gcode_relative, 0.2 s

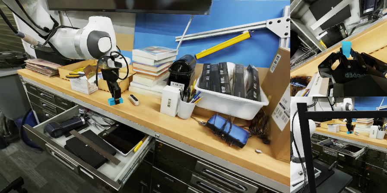R 615 40 392, 9 -6 -99, 51 86 -1, 32. Camera 176 -376 732, 76 45 -47, 53 -85 5

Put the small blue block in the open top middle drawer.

G91 G1 X-20.4 Y-9.2 Z-10.2 A0.3 B0.0 C7.8 S0.4
